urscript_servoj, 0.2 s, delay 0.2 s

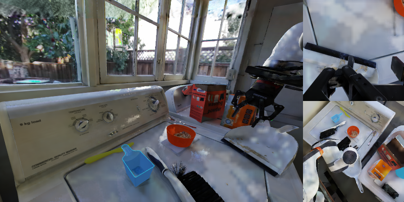R joints 30 -7 -15 -148 27 155 77, 475 147 172, 19 29 -94, 98 2 20, 64. Camera 339 680 339, 78 -57 -27, -58 -81 7
servoj([0.5200, -0.1203, -0.2670, -2.5891, 0.4790, 2.7126, 1.3374])
rq_move(69)

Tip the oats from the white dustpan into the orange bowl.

servoj([0.4613, -0.2595, -0.3972, -2.6885, 0.5901, 2.6043, 1.1546])
rq_move(70)
